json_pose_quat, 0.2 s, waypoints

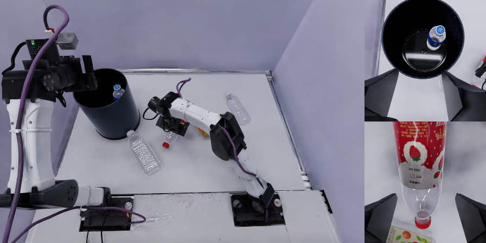R 325 35 60, 28 -17 -94, -45 -89 3, 87. L 338 323 383, 79 4 -61, 6 -100 0, 65. Camera -110 9 856, 52 -2 -85, -2 -100 1
{"right": {"position": [0.325, 0.035, 0.060], "rotation": [0.053, 0.959, -0.226, 0.160], "gripper": 0.087}, "left": {"position": [0.338, 0.323, 0.383], "rotation": [0.012, -0.897, -0.026, -0.441], "gripper": 0.065}}

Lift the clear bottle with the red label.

{"right": {"position": [0.336, 0.036, 0.025], "rotation": [0.038, 0.958, -0.230, 0.167]}, "left": {"gripper": 0.066}}
